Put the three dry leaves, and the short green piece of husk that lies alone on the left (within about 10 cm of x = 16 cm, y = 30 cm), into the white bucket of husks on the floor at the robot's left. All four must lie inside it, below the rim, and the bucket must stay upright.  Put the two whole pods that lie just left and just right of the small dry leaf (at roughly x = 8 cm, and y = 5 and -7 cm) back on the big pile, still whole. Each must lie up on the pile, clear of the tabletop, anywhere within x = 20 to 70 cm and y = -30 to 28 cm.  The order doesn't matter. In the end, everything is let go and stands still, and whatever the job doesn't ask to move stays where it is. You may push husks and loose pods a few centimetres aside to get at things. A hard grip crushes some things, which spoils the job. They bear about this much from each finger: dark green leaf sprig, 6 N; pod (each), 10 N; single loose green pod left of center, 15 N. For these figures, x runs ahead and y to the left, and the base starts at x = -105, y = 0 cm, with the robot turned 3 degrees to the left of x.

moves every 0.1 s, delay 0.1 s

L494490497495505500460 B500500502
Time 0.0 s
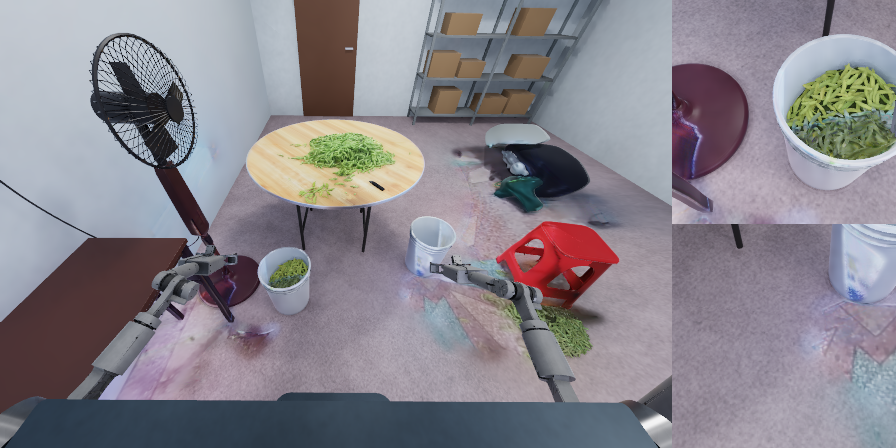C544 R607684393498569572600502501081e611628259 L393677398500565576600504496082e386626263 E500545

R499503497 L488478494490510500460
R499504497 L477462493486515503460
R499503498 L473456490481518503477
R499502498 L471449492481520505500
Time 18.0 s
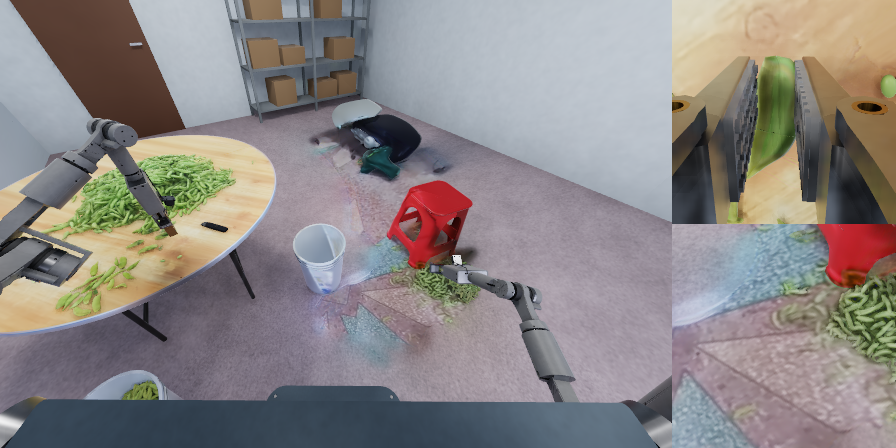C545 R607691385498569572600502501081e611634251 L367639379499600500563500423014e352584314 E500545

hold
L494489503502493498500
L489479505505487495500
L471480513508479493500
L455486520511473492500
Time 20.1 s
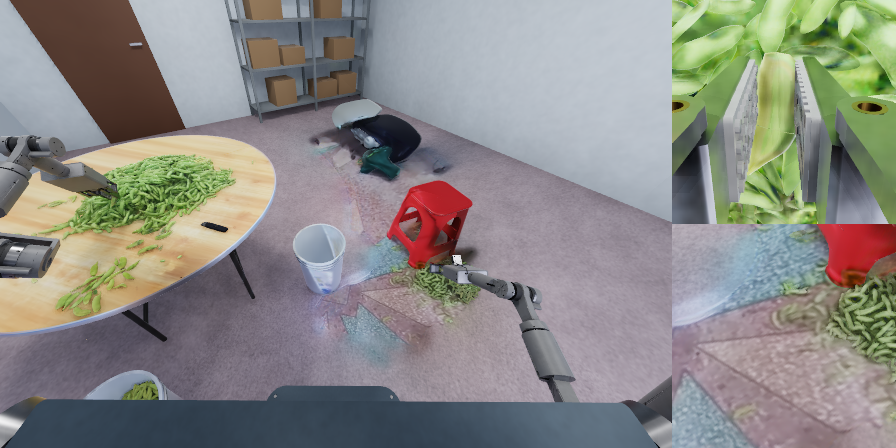C545 R607691385498569572600502501081e611634252 L296633418479582552593501536014e343581309 E500545

hold
hold
hold
L501500500500500500517
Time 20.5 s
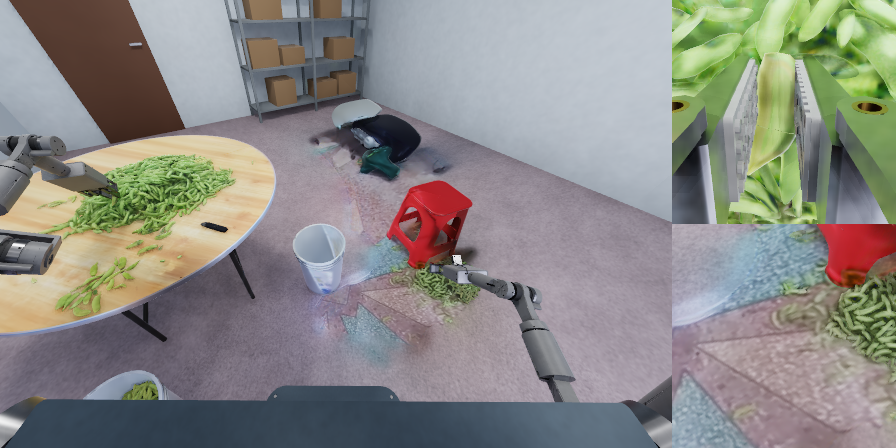C545 R607691385498569572600502501081e611634252 L296633419479582553593501536014e343580310 E500545

L501501500500500500517
L500501500500500500514
L500500499500500500505
hold
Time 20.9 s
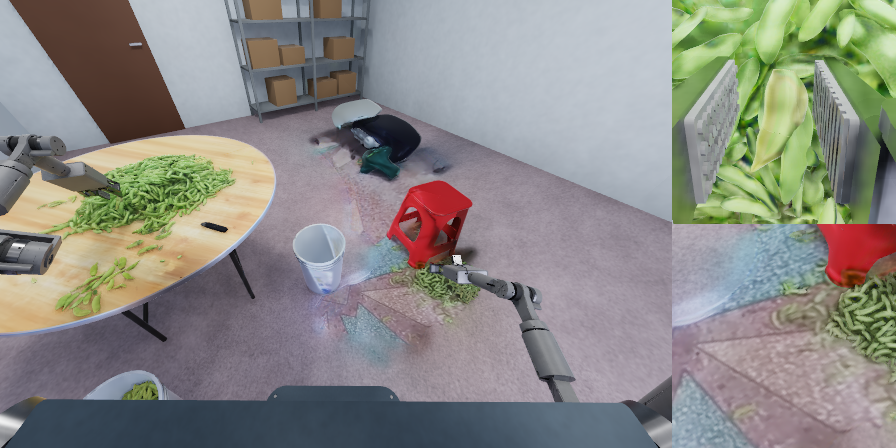C545 R607691385498569572600502501081e611634252 L296633419479582553593501536029e343580310 E500545

hold
hold
L504492494497507499500
L509483487495514498500
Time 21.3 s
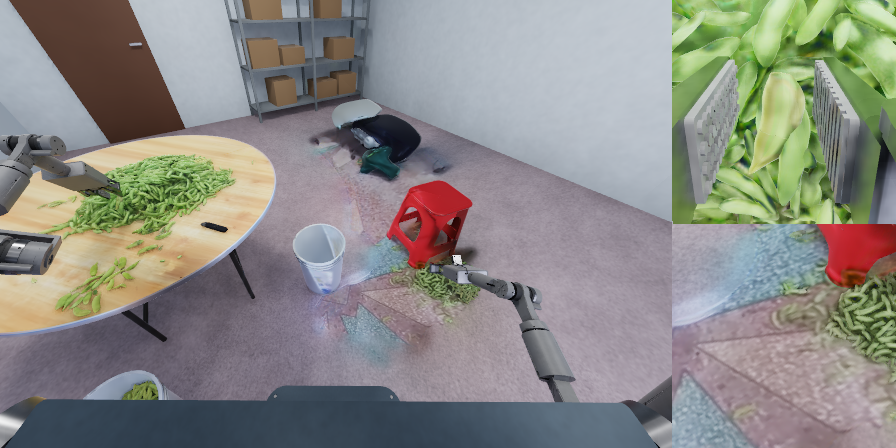C545 R607691385498569572600502501081e611634251 L297633418480583552594501534029e343579310 E500545

L514480482494518498500
L519483477492521498500
L528494473490525499500
L534502471489528500500
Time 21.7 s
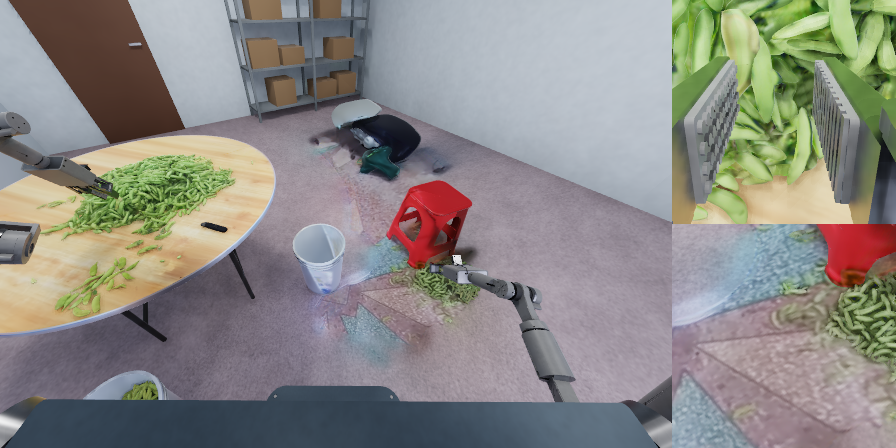C545 R607691385498569572600502501081e611634252 L304626409497589545600501504029e339573309 E500545

L536509469489529501500
L536510470489529503500
L536511470489529504500
L536511470489529505500
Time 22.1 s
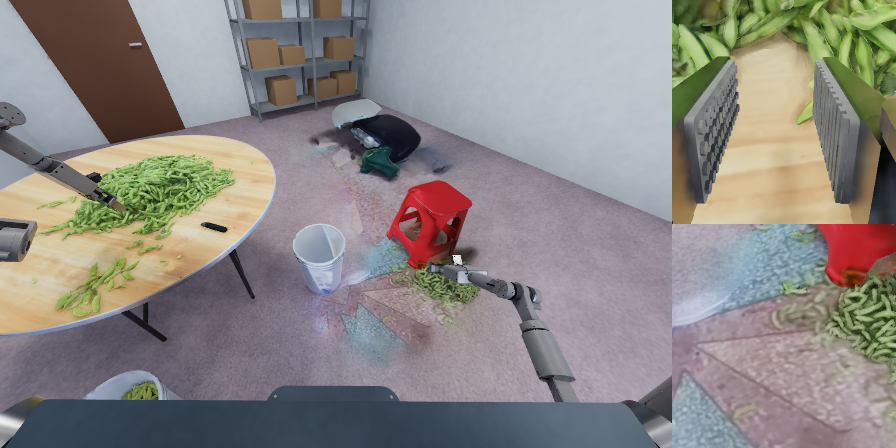C545 R607691385498569572600502501081e611634252 L322630394511596524590500456029e339573310 E500545

L536511470490530507500
L537511470491530508500
L536512469492529509500
L536513469493530509500
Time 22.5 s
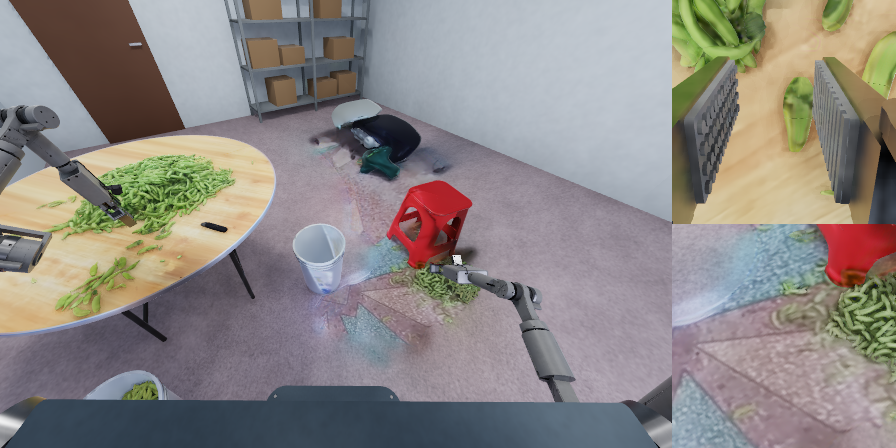C545 R607691385498569572600502501081e611634251 L335634383508599508566501425029e341577310 E500545

L528519475495523507500
L520524482497515506500
L511524490498507503500e507519494
L504522496e506514496
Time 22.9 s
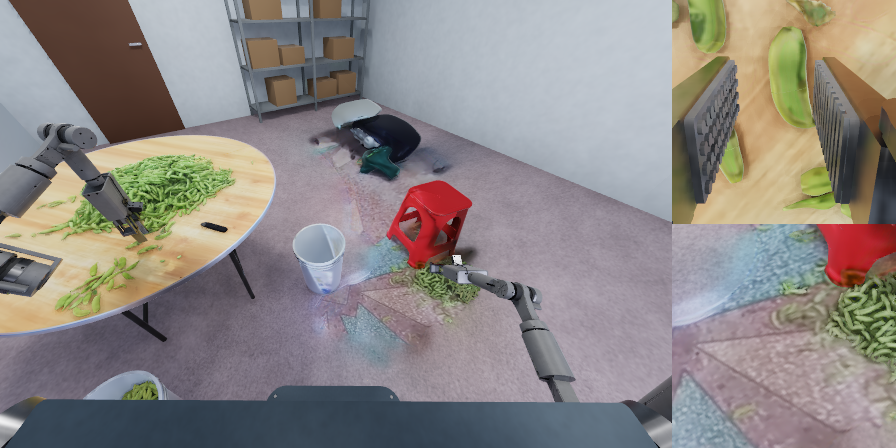C544 R606684389497569572600502502081e612627256 L346635375500600501542501409029e344578307 E500545

L501516499
L500511498
L500505499
L500502499
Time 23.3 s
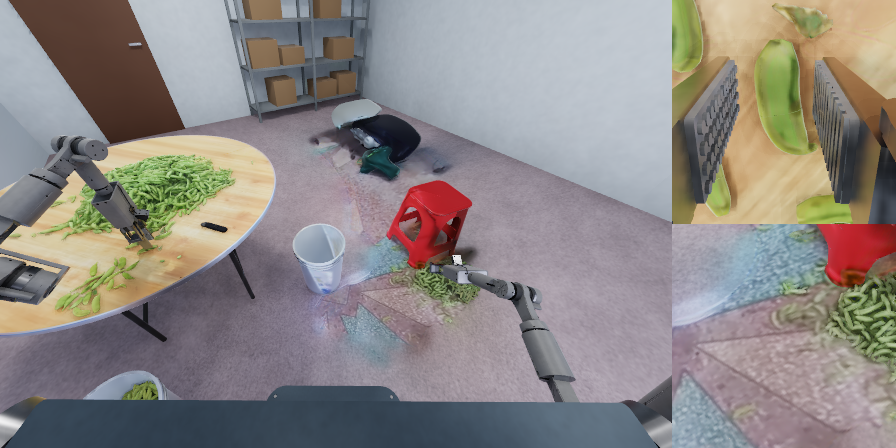C544 R606684389497569572600502502081e612627256 L347640374499600500541500409029e345581306 E500545

hold
hold
L500508500
L501516501
L501514500
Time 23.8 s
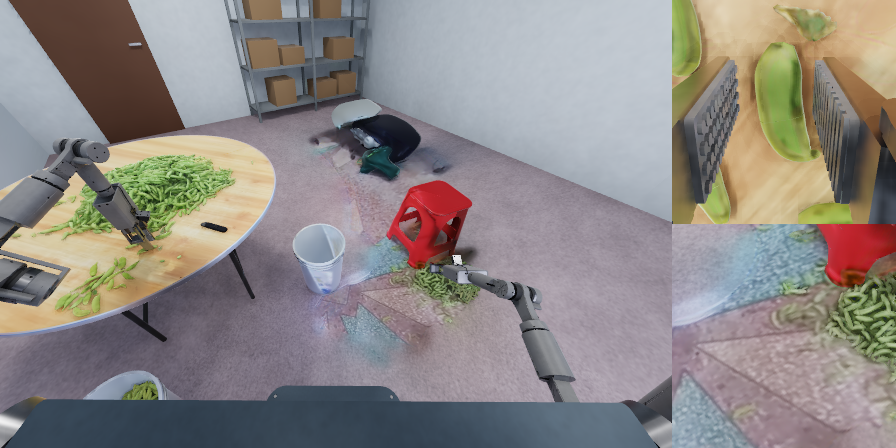C544 R606684389497569572600502502081e612627256 L347643374500600500541501409029e345582305 E500545

L500509499
L500504499500501500484
L500502499500501500484
L500501500500500500488
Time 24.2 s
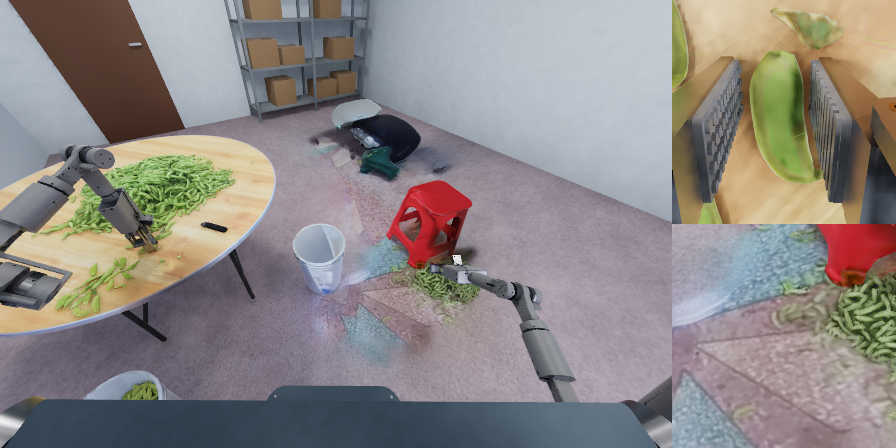C544 R606684389497569572600502502081e612627256 L347646374500600500541500409019e346583305 E500545

hold
hold
hold
L500493500
L500486500
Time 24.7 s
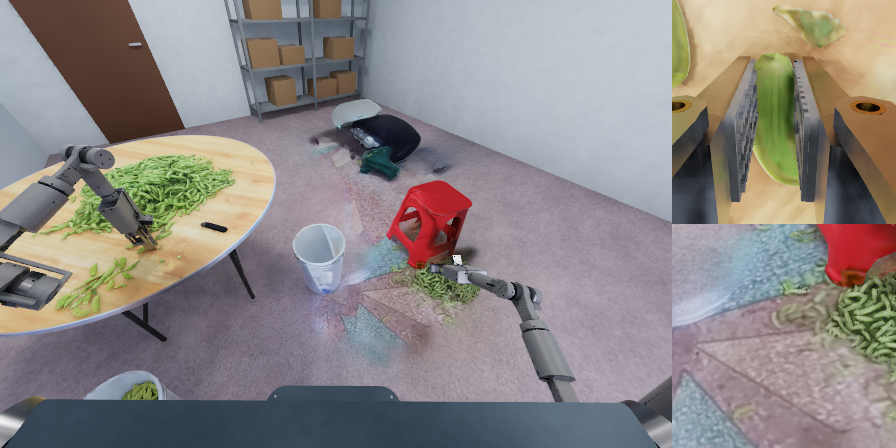C544 R606684389497569572600502502081e612627256 L346646374499600499541500409013e346583305 E500545

L500479500
L500473501
L500475501
L500479501
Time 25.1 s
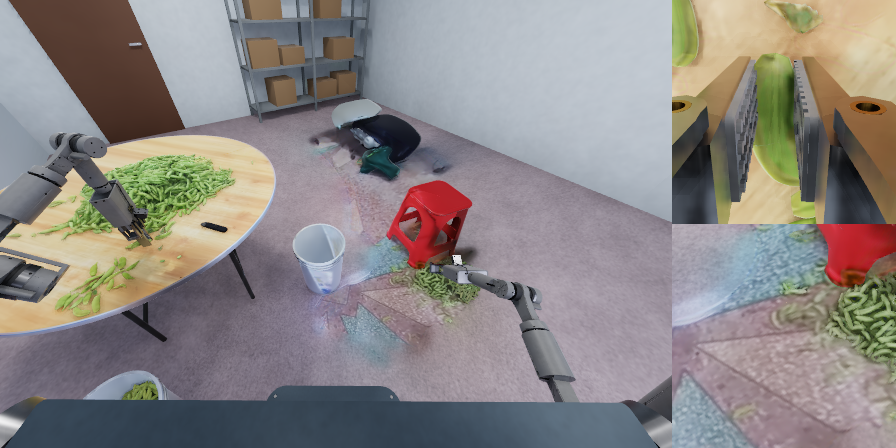C544 R606684389497569572600502502081e612627256 L347636373499600499541500409013e345580306 E500545

L500489501
L499496501
hold
hold
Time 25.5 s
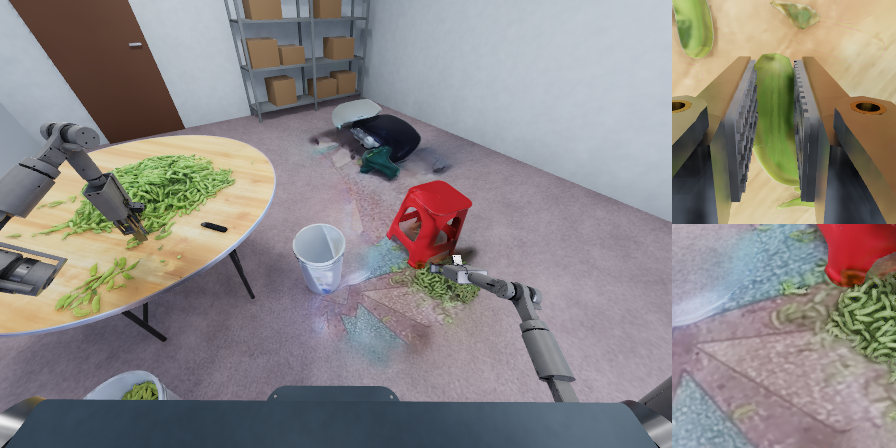C544 R606684389497569572600502502081e612627256 L347633374499600500541500409013e344578307 E500545

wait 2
L496490503502491497500
L491480506503482494500
L479481513506476492500
L469486519508471491500
L464490520508470491500
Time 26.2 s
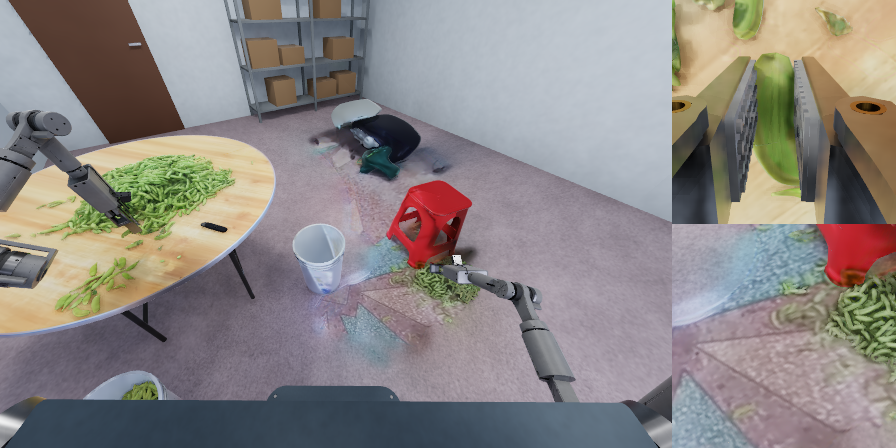C544 R606684389497569572600502502081e612627256 L341626378508599508565501424013e342575307 E500545

L463493521509470492500
L464495521510470494500
L463495519511470495500
L463495519511470496500
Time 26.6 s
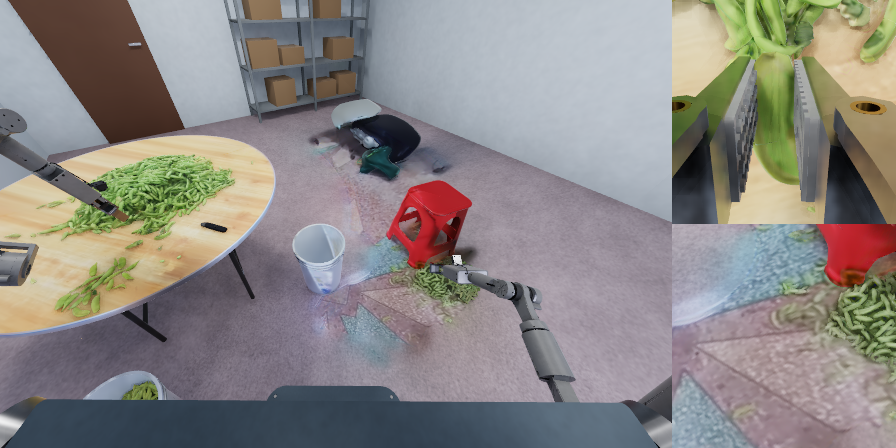C544 R606684389497569572600502502081e612627256 L325623388511596527592501461013e338574303 E500545

L463496519511470497500
L464496520512471499500
L464497520512471500500
L465500521512471501500
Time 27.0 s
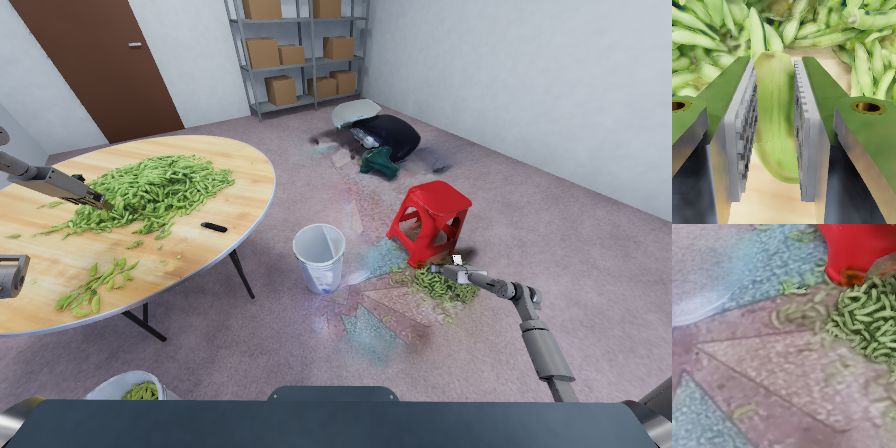C544 R606684389497569572600502502081e612627256 L306620397493588547599501513013e337579298 E500545

L467503522511472503500
L474506521506485502500
L479508521501497500500
L479508521
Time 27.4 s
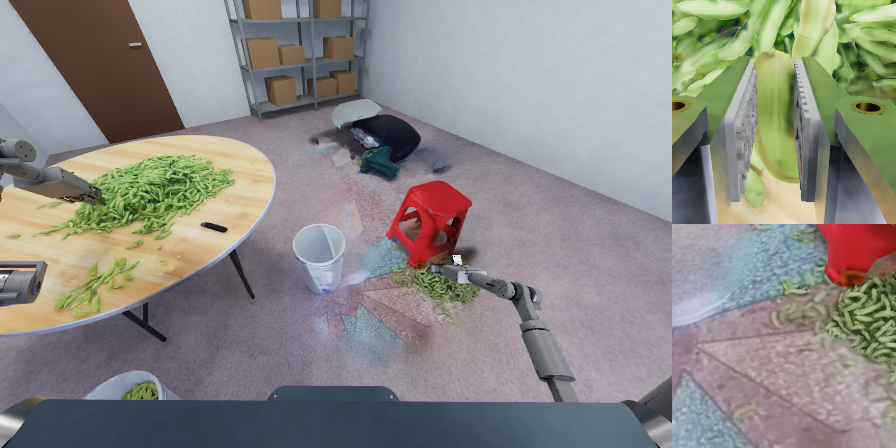C544 R606684389497569572600502502081e612627256 L295622405479582552593501537013e340582300 E500545

L480507522
L483508521
L485508520
L492505511
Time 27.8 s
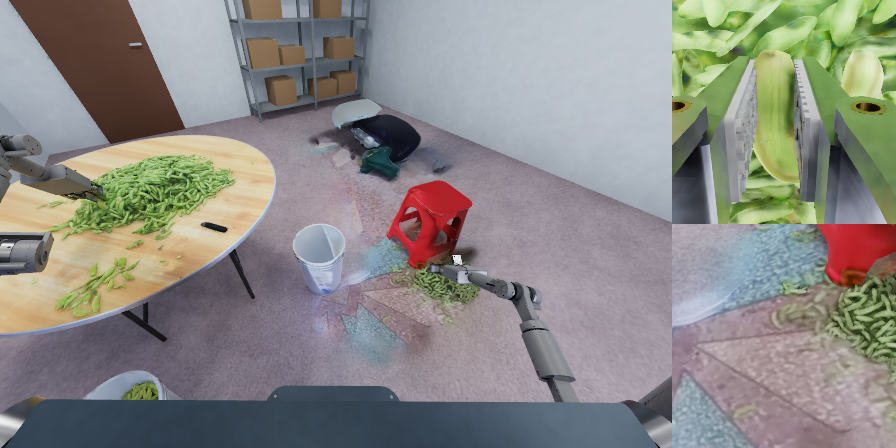C544 R606684389497569572600502502081e612627256 L286626415479583552593500537013e342573309 E500545

L499500503
hold
hold
hold
L500500500500500500510
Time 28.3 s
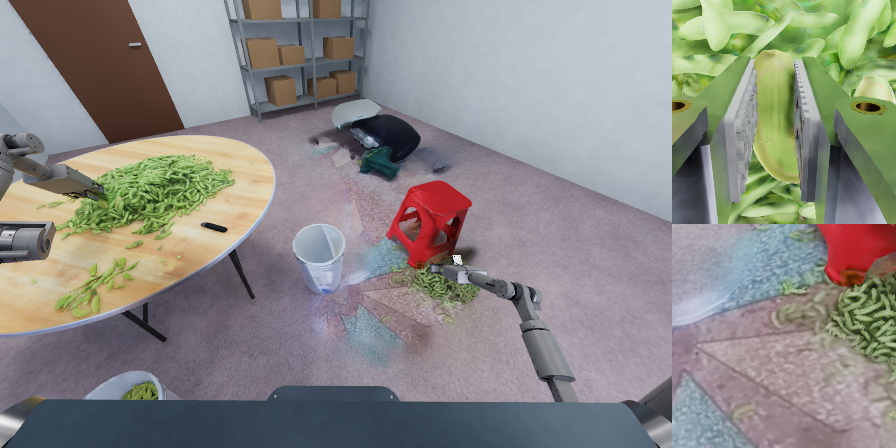C544 R606684389497569572600502502081e612627256 L286626416479583552593500537013e343570312 E500545

L500500500500500500510
L500501500500500500508
hold
hold
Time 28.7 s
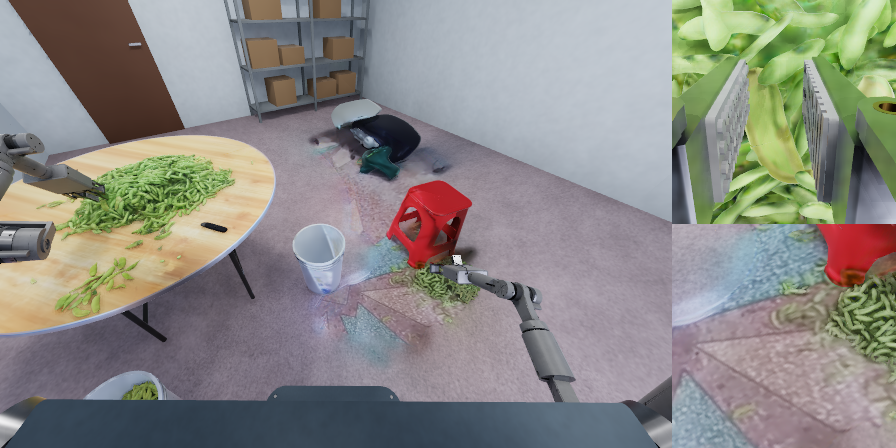C544 R606684389497569572600502502081e612627256 L286626416479583552593500537021e343570312 E500545

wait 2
L504492494498501500500
L508483487496502499500
L515481482494503498500
L521484479493503497500
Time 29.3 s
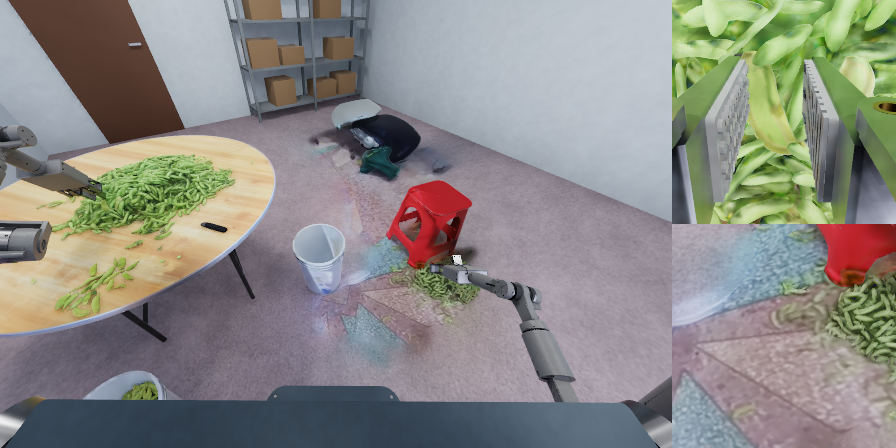C544 R606684389497569572600502502081e612627256 L289622412481585549594501535021e342570311 E500545

L534495476492504497500
L544504472490505497500
L549511470488506497500
L551512471488507497500
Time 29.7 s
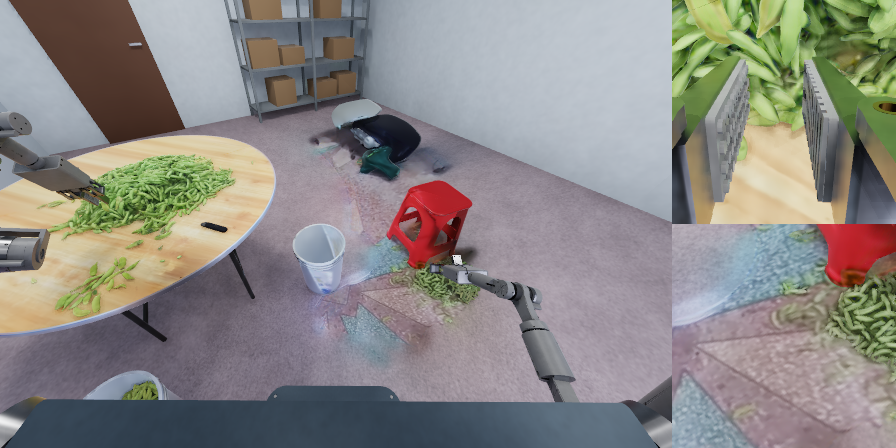C544 R606684389497569572600502502081e612627256 L306620399489593535596501528021e342574309 E500545

L553513471488507497500
L553513470488506497500
L553512471487506498500
L553512471487506498500
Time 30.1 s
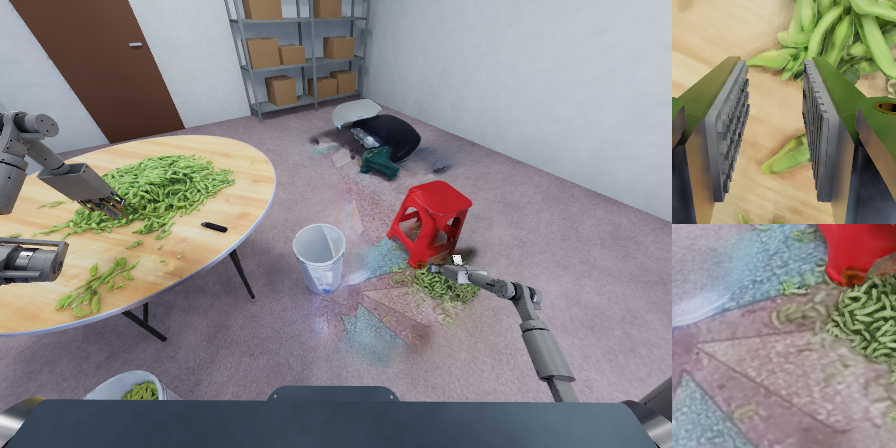C544 R606684389497569572600502502081e612627256 L329626386496598517598501520021e347580309 E500545

L552512472488506498500
L550512472489506498500
L538517479492505499500
L526522487495503499500
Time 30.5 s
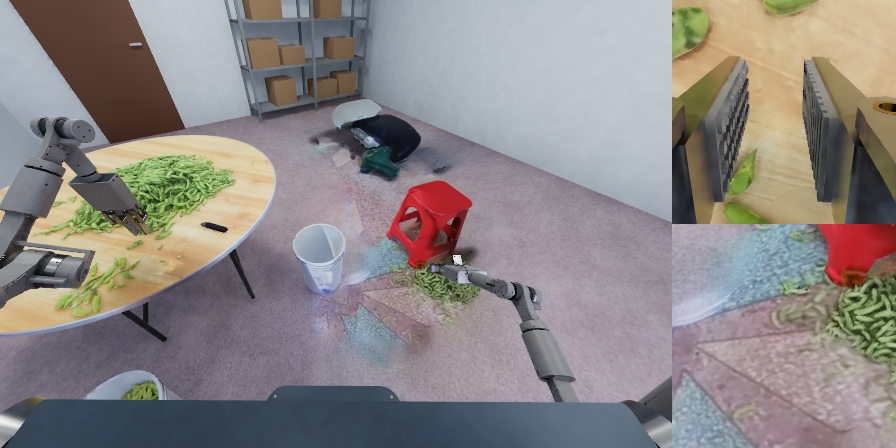C544 R606684389497569572600502502081e612627256 L347630376499600503599500512021e353585311 E500545

L513523493497501500500
L504522497
L500515499
L500510499
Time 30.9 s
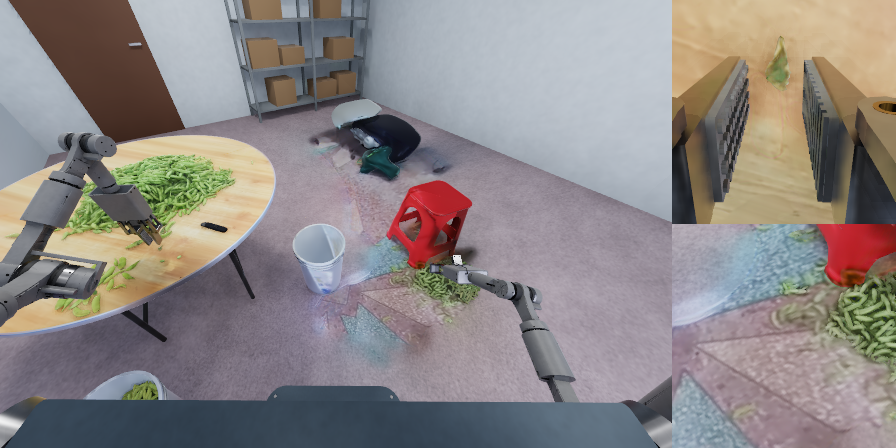C544 R606684389497569572600502502081e612627256 L352639374499600500599501511021e356589309 E500545

L500505500
L500502499
hold
hold
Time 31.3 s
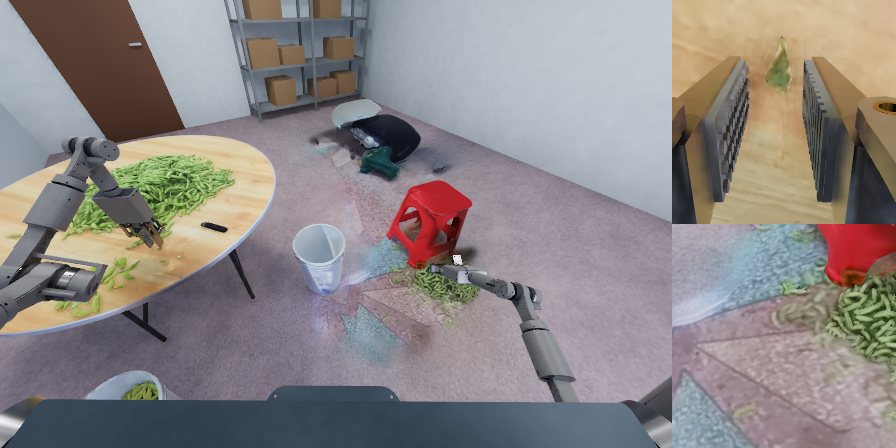C544 R606684389497569572600502502081e612627256 L352640373499600500599501511021e357590308 E500545

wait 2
L501506501500505500500
L501512502500510500500
L500512500500506500500
L500510499
L500508500
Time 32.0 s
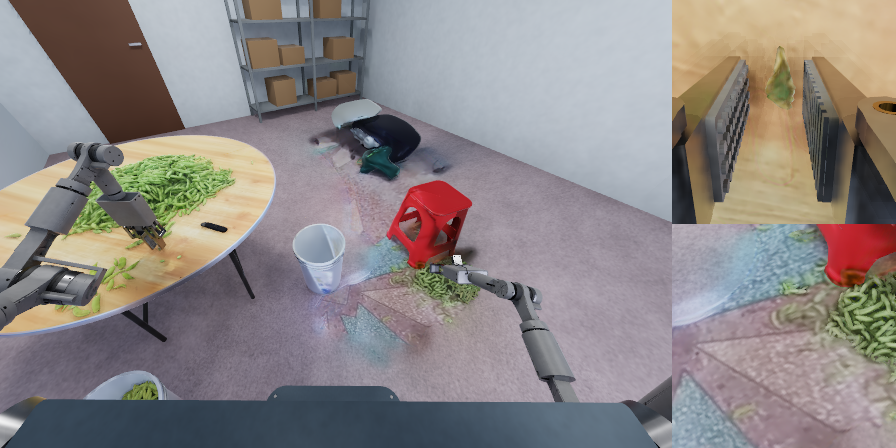C544 R606684389497569572600502502081e612627256 L352644374499600500600501502021e356591308 E500545

L500506500
L500503500500500500487
L500501500500500500487
L500501500500500500490
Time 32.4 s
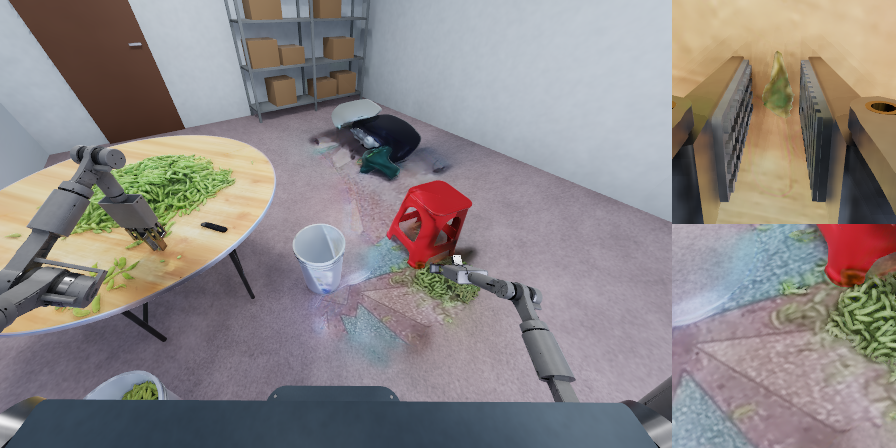C544 R606684389497569572600502502081e612627256 L352646374499600500600501502013e357592307 E500545

L501500499
hold
hold
L500494500
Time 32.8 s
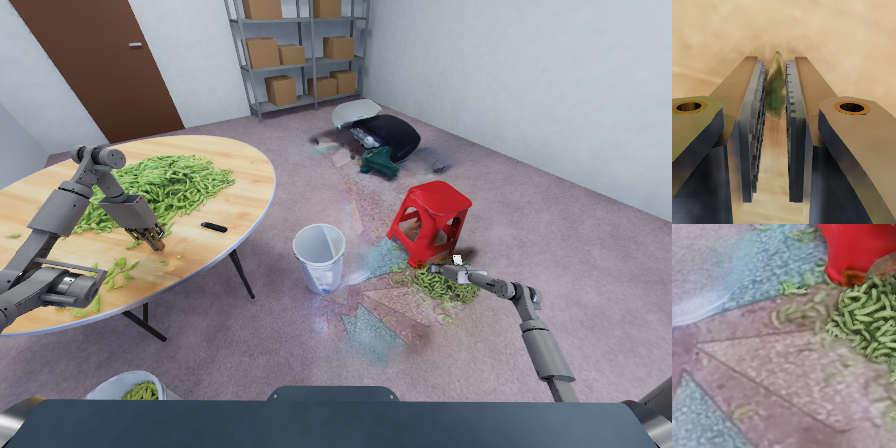C544 R606684389497569572600502502081e612627256 L352646374499600500600501502008e357592307 E500545

L500487500
L500479500
L500473501
L500475502
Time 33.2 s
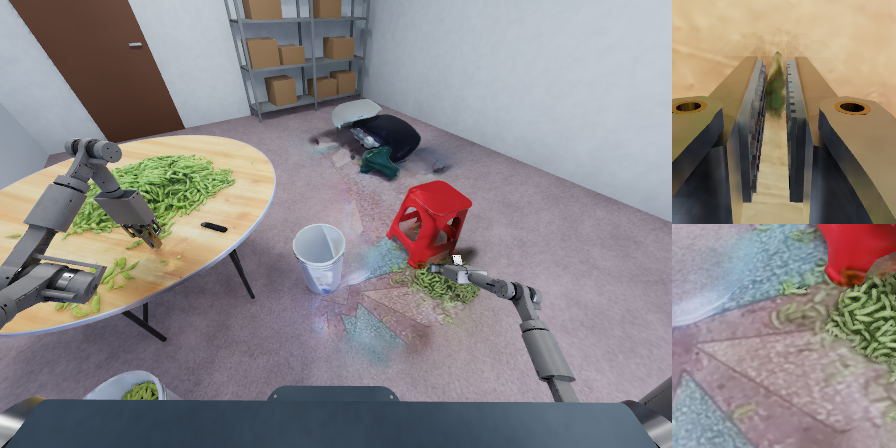C544 R606684389497569572600502502081e612627256 L353638373499600499600501502008e356589309 E500545

L500478502
L500488501
L500497501
hold
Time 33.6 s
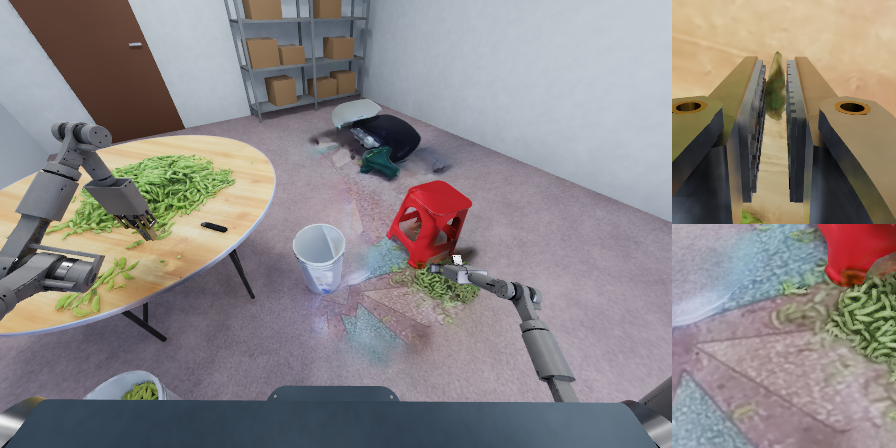C544 R606684389497569572600502502081e612627256 L353632374499600499600501502008e356586311 E500545

hold
L496493491499497500500
L493487482498494500500
L487491464498490500500
L482498448498487499500
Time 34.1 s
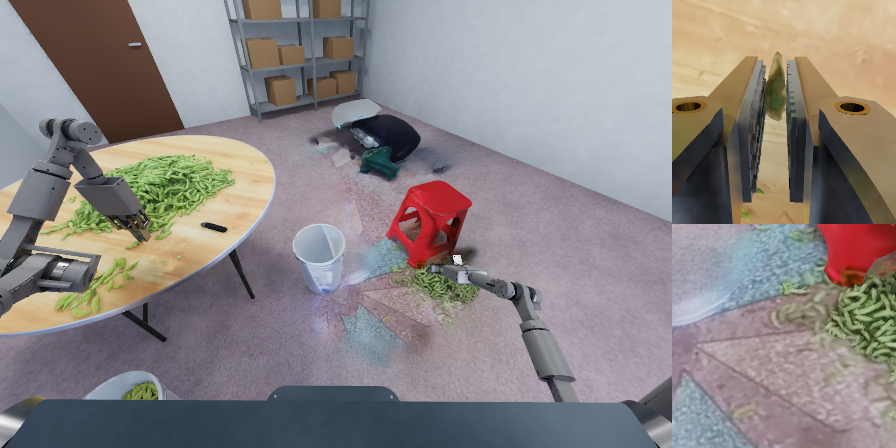C544 R606684389497569572600502502081e612627256 L351629368499600498600501509008e354587309 E500545

L478502440497485499500
L477501438497484499500
L478501438497485499500
L478502438497485499500
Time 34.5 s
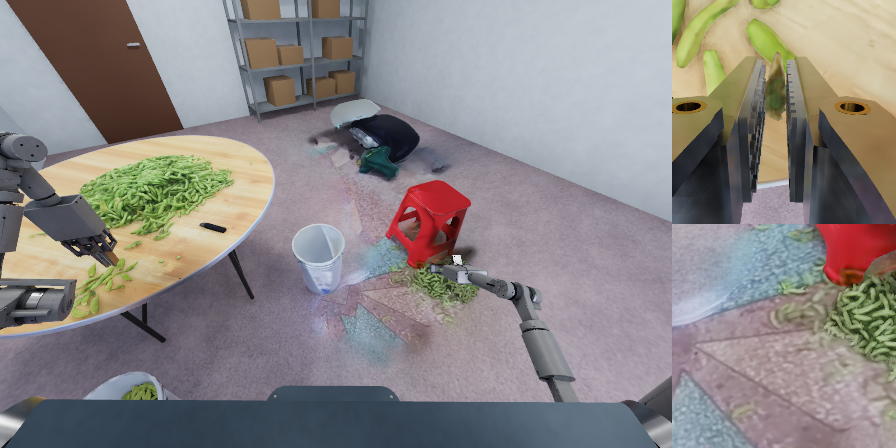C544 R606684389497569572600502502081e612627256 L342628342502600494595500531008e348595295 E500545

L478502438497485499500
L478501437497484498500
L479502438497484498500
L479503438497485498500e483504448
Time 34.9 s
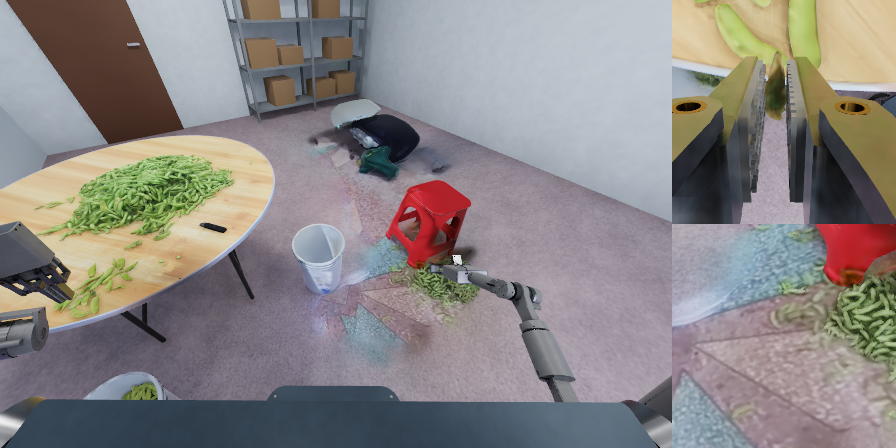C544 R606684389497569572600502502081e612627256 L332628313506599490584500554008e343601275 E500545

L480511439497485498500e484503438
L478518438496484499500
L483532445498487499500
L487544452500490500500
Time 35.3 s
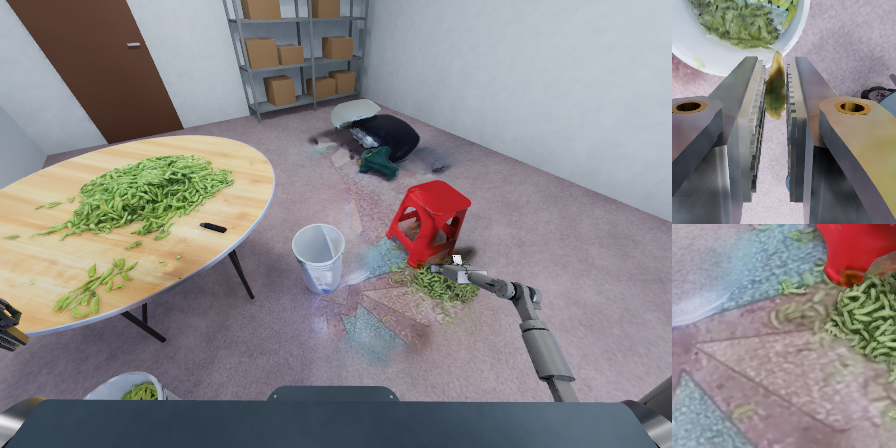C544 R606684389497569572600502502081e612627256 L325637289511599489571500570008e342604252 E500545

L493554462501493502500e524514435
L497560473502496504500e531514443
L502564482502497504500
L506566490503497503500
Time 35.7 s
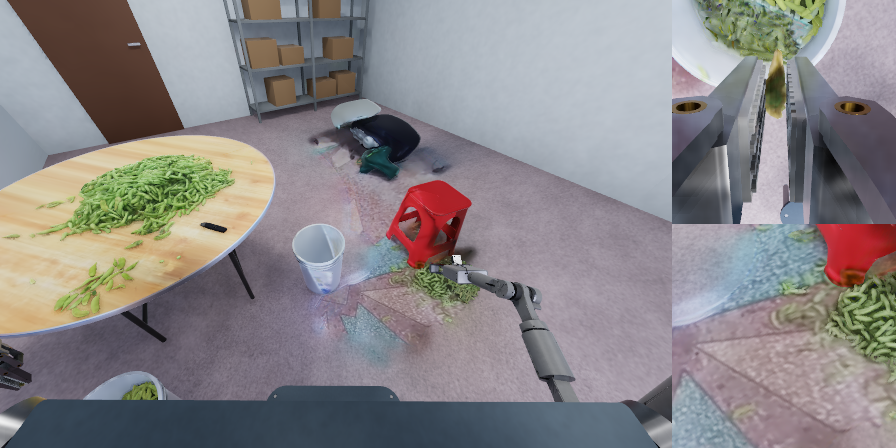C544 R606684389497569572600502503081e612627256 L322661279506600495565500576008e353610230 E500545

L507567494503498503500
L507566495502498503500
L508566495502497503500
L508566496503497504500
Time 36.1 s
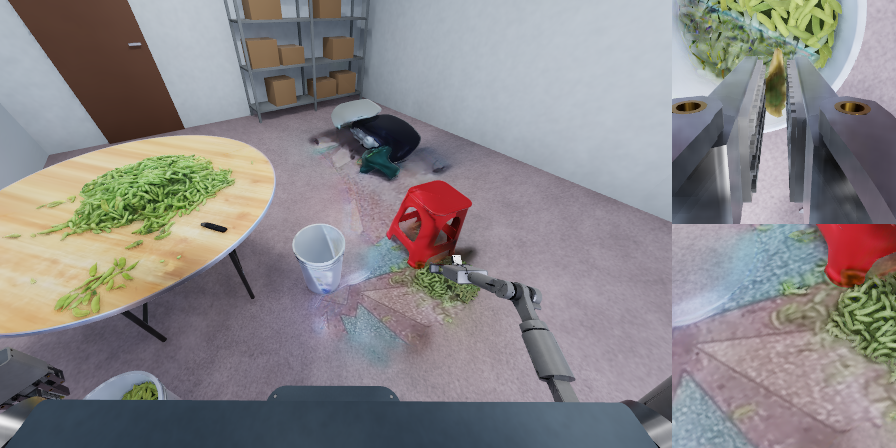C544 R606684389497569572600502502081e612627256 L323685279501600499563500578008e366615223 E500545

L508566496503498504500
L508566496503498503500
L508565497503497503500
L507564498502497504500e512505503
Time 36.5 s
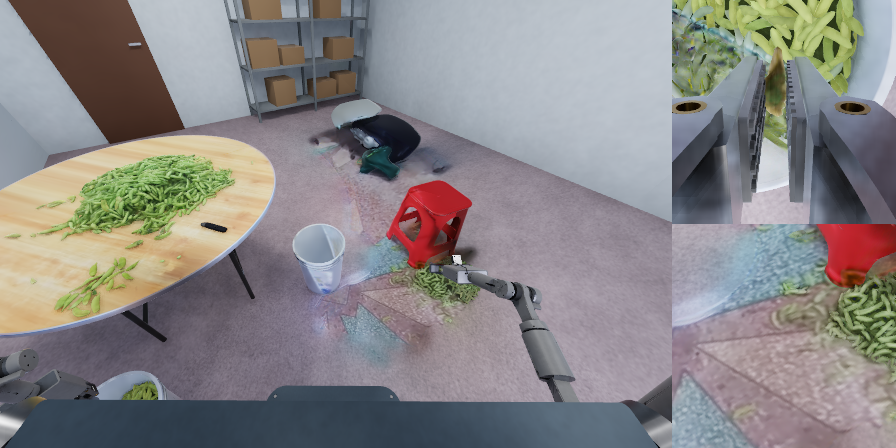C544 R606684389497569572600502502081e612627256 L325713277494600504560500580008e378619220 E500545

L505556498502498503500e504503505
L503548497501499502500
L500544499502498503500
L500543501502498503500
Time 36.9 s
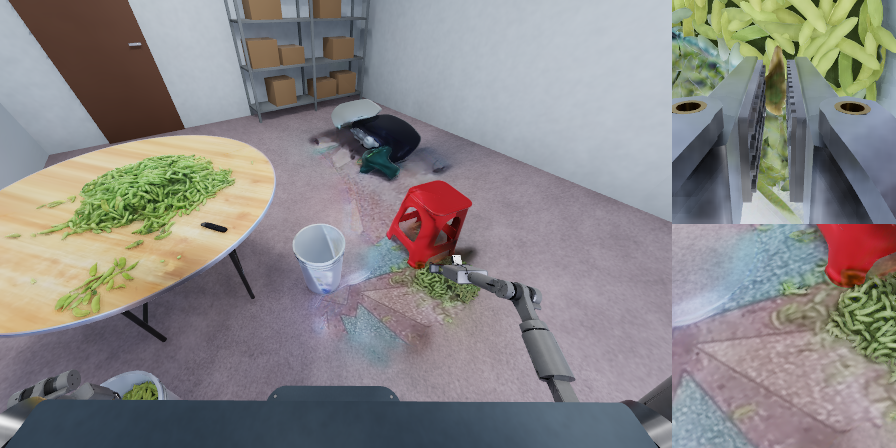C544 R606684389497569572600502502081e612627256 L326738277488599508558500582008e381622225 E500545

L500542499501498502500
L499542502502498502500e491504523
L498537502502499503500e489502523
L498532500501500502500
